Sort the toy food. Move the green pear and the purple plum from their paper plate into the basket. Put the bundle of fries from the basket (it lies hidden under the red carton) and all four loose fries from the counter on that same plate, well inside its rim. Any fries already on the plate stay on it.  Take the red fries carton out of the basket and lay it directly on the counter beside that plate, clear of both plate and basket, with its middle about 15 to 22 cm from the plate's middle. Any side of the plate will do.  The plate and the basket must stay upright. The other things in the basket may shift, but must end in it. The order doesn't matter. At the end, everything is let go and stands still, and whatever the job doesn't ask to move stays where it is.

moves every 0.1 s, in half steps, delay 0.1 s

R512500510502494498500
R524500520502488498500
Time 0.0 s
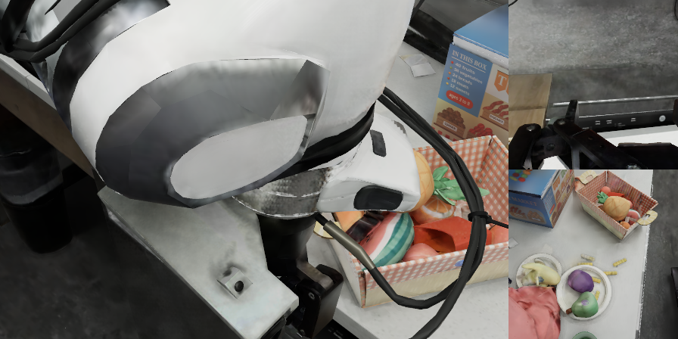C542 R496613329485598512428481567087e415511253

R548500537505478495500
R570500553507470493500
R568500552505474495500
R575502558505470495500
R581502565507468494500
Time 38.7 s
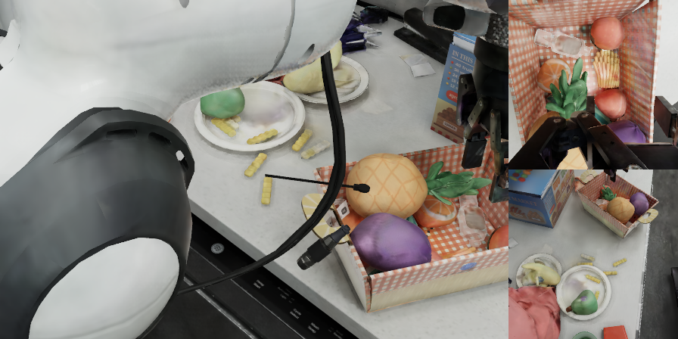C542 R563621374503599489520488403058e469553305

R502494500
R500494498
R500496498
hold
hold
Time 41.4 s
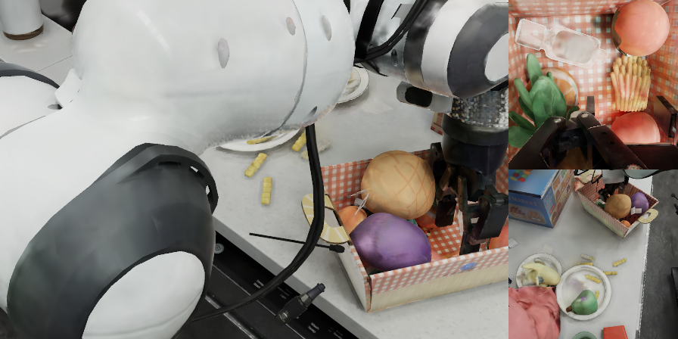C542 R561648376501598481522481404058e470563310

R513544502498504492500e511518496
R511538502499504494500e511518496
R509542502
R506546501
R506546501
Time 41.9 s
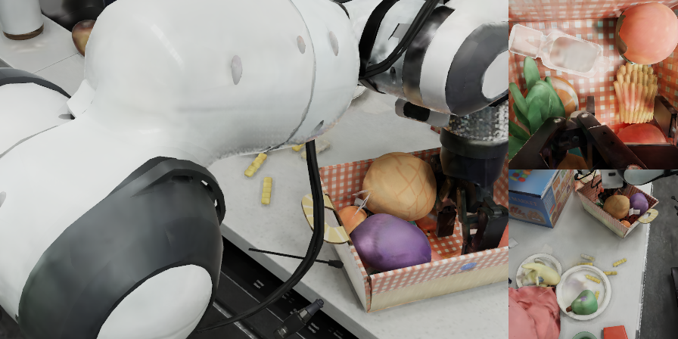C542 R562651376503598480522480404058e471565310

R504544499
R500540502
R497536507
R494532509497504496489
R491530514497504496489
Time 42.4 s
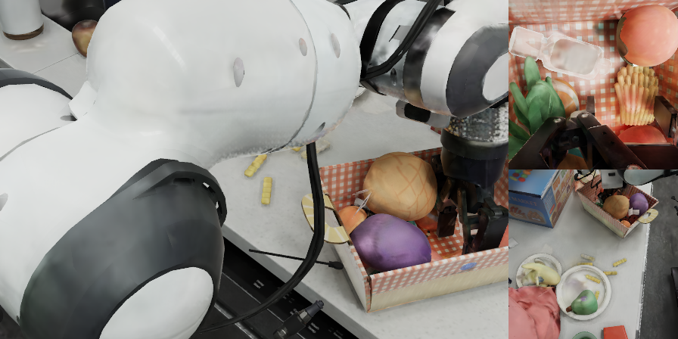C542 R563651376503598481521481404057e471565310

R489528515498502498484
R488526513496502499493
R488524513496502499489
R490524510496504499495
R490524510
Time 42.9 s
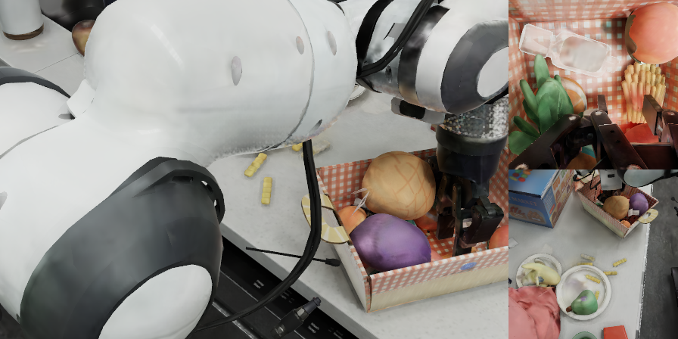C542 R562651378504598481522481404037e471565311

R491524508
R496500501
R499478496
R504476491496502499511
R509476486496498499511
R513480483498496498509
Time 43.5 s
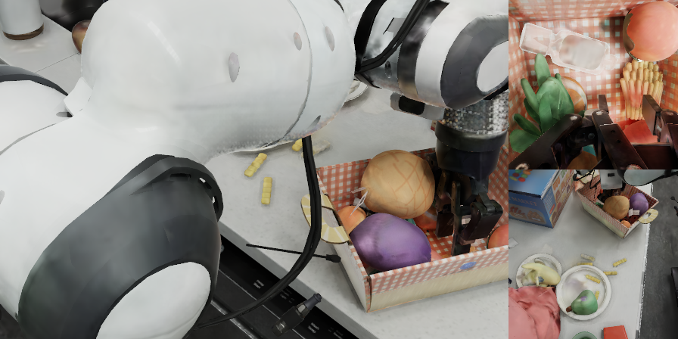C542 R561650377504598481521481404041e471564311

R513484483
R514488481498494498514
R514490479496494499514
R513492481496494499513e513496483
R509492486e511496484
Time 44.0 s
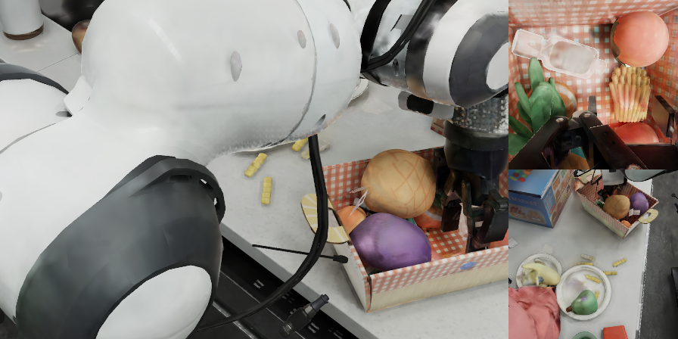C542 R564648375505598481523480405058e471564310

R506494489
R502494491
R500494492
R501494494
R500494492
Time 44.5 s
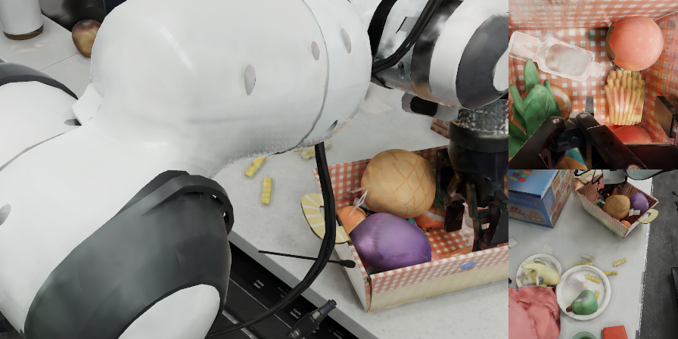C542 R564648375505598480525480405060e472564308

R501496494
R501496496
R502496498
hold
hold
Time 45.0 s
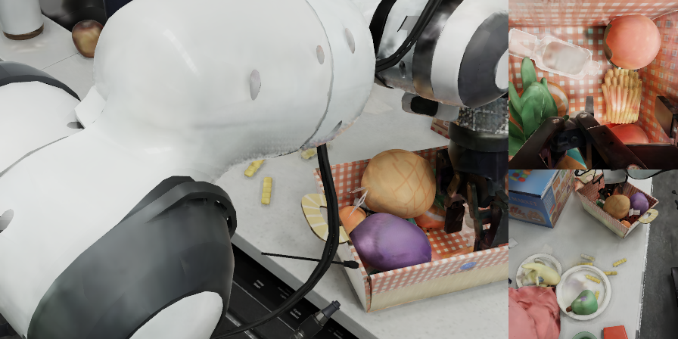C542 R564647374505598480526479406060e473563308

hold
hold
hold
R500504498500502500489
R501506494498504498489
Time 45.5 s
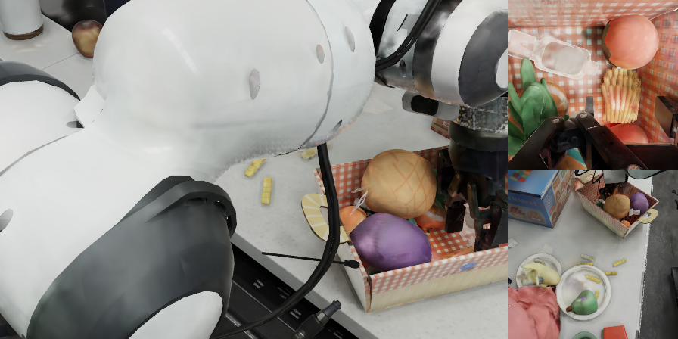C542 R564647374505598479525479405058e473563308

R500514492496504499487
R500522490494506499495
R499532496496506499500
R500538502498506498500
R503534504
